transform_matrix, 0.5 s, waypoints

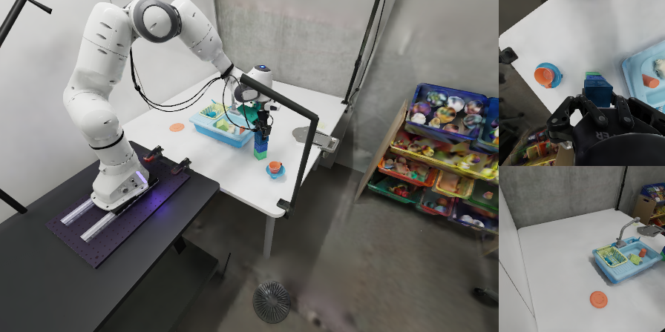R 541 -320 156, 2 0 -100, 48 88 0, 55. Camera -265 -733 848, 60 36 -71, 51 -86 -1
matrix: -0.879 0.477 0.018 0.541 0.477 0.879 -0.005 -0.320 -0.018 0.004 -1.000 0.156; gripper: 0.055

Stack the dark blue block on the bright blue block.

matrix: -0.871 0.492 -0.003 0.550 0.492 0.871 0.005 -0.315 0.005 0.003 -1.000 0.144; gripper: 0.015
